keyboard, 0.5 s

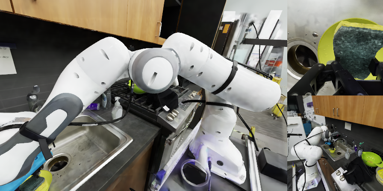R -373 530 275, 7 98 17, -34 19 -92, 49. Camera 585, 4 38 93, 99 -12 0

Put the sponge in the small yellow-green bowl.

> d1 z21
